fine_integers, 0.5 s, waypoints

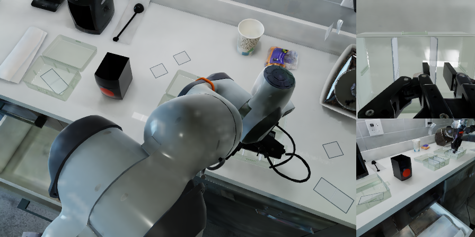R 401 -320 49, -2 2 -100, 22 98 1, 23. Camera -1 -151 962, 45 4 -89, 9 -100 0
40089,-32037,4851,-3454,-31052,-217,2255

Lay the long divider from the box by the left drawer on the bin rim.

40550,-32312,5407,-3451,-31106,-163,2206
